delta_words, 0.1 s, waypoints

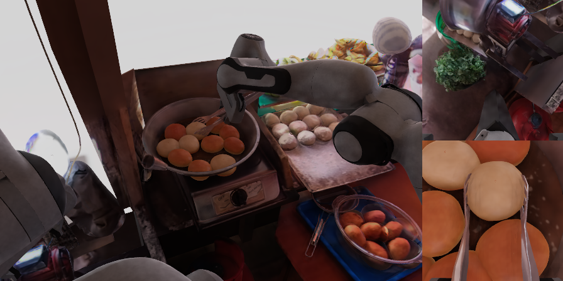R 46 767 973, -26 96 -5, -21 0 98, 52. L -307 576 342, 1 100 0, 50 0 87, 78. Camera 983, 0 67 74, 100 0 0

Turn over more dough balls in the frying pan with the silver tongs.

R down 1 near 1 cw 1 close 3 L tipaway 0
